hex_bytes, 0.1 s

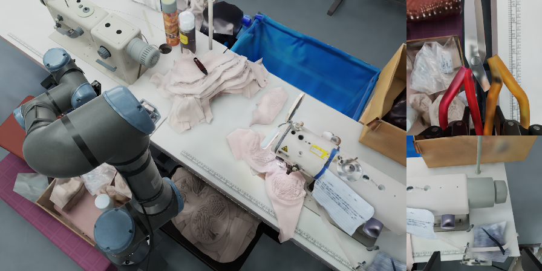R 511 776 63, 31 87 38, 79 -1 -62, 88. L -410 1123 664, 6 99 8, 62 -10 78, 30. Camera 1208, 0 90 43, 100 0 0

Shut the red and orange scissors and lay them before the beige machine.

80080080080080080000097E8A6860800800800FEA
